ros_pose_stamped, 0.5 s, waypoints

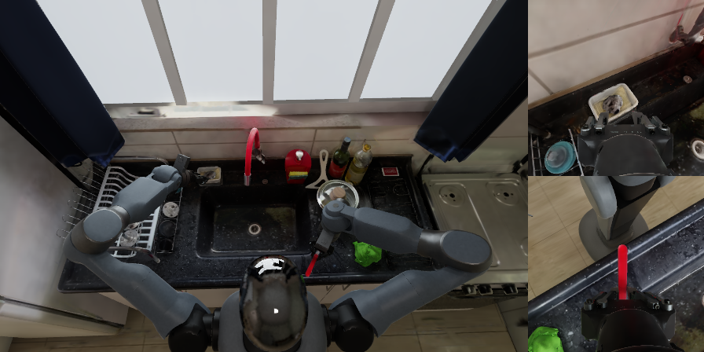R 266 -192 73, -16 11 -98, 52 86 1, 17. L 637 269 112, 52 -27 -81, -46 -89 0, 45. Camera -84 23 1232, 54 -2 -84, -3 -100 0
right_pose: {position: {x: 0.2656, y: -0.1923, z: 0.0731}, orientation: {x: -0.267, y: -0.959, z: -0.032, w: 0.095}}
right_gripper: {position: 0.0166}
left_pose: {position: {x: 0.6367, y: 0.2692, z: 0.1119}, orientation: {x: 0.923, y: -0.226, z: 0.302, w: 0.073}}
left_gripper: {position: 0.0451}

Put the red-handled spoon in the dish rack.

right_pose: {position: {x: 0.3602, y: -0.0399, z: 0.0900}, orientation: {x: -0.504, y: -0.842, z: -0.124, w: 0.144}}
right_gripper: {position: 0.0000}
left_pose: {position: {x: 0.6367, y: 0.2693, z: 0.1116}, orientation: {x: 0.923, y: -0.226, z: 0.302, w: 0.073}}
left_gripper: {position: 0.0449}
